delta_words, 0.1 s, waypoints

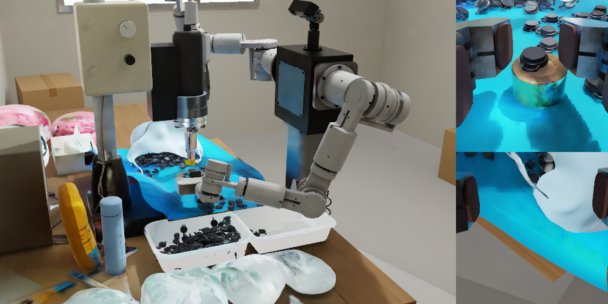R -152 540 2179, 0 100 -3, -88 1 47, 101. L -152 785 1871, -22 23 95, 98 4 21, 50. Camera 831, 0 34 94, 100 0 0

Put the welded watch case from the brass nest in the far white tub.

R away 1 tipaway 0 L right 0 tipaway 0 close 22
